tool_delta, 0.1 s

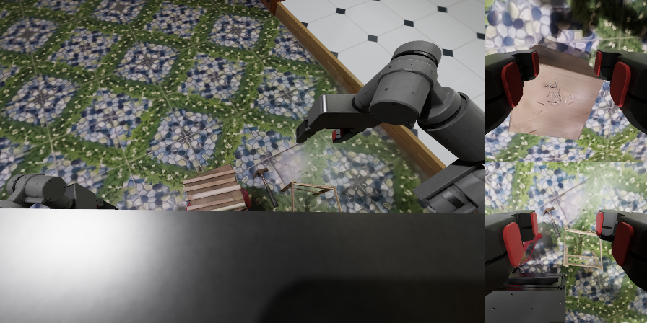R 266 682 420, 0 96 28, 100 0 -1, 106. L -524 1018 169, 10 99 -8, 37 -11 -92, 106. Base. Camera 984, 0 90 43, 100 -1 0

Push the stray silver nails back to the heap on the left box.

R500500500500500500499 L481508518500499505499 B500500500
